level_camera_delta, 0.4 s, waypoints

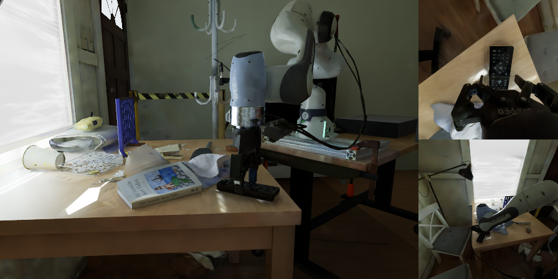R 96 260 664, 0 100 0, -51 0 -86, 88. Camera 278, 0 19 98, 100 1 0

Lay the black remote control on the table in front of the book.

R501484502501500500501
